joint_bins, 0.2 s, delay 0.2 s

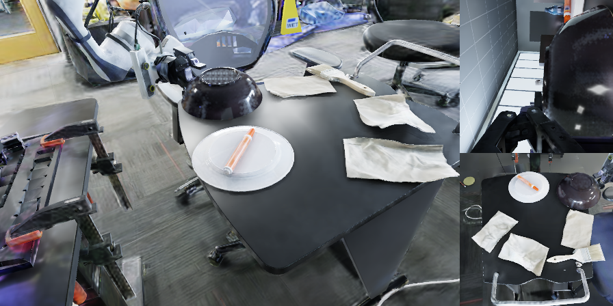R joints 71 81 -17 -73 -49 80 57, 457 277 35, 45 -89 7, 1 -8 -100, 61. Camera 335 -415 350, 19 76 -63, 95 -30 -7

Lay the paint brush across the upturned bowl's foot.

128 129 128 128 127 128 129 221
